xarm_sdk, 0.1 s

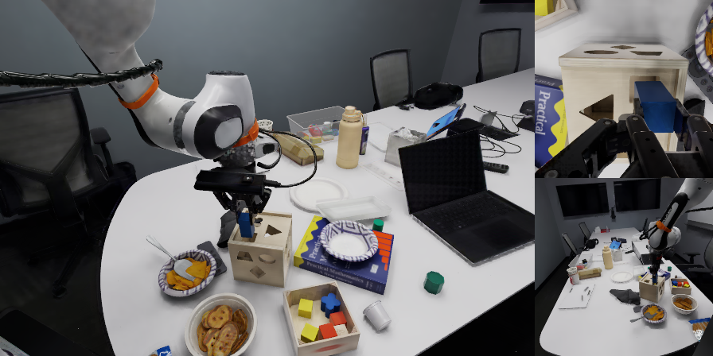R 483 -105 191, 0 0 -100, -21 98 0, 30. Camera 26 -395 644, 76 37 -53, 41 -91 -5
arm.set_servo_cartesian([483.5, -105.0, 191.5, -179.9, 0.1, -168.1])
arm.set_gripper_position(288)

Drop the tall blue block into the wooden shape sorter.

arm.set_servo_cartesian([484.9, -107.4, 182.5, -179.9, -0.1, -168.3])
arm.set_gripper_position(1)
